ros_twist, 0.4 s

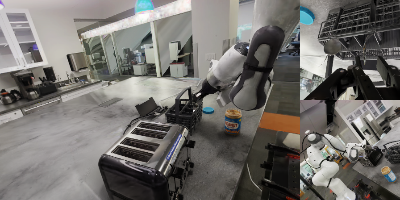R 517 -123 200, 62 -36 -70, 36 92 -15, 32. Camera 222 571 502, 62 -70 -35, -77 -62 -14

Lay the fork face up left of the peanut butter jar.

twist: {linear: {x: 0.033, y: -0.021, z: -0.042}, angular: {x: 0.00, y: 0.00, z: 0.00}}
gripper: {position: 0.032}
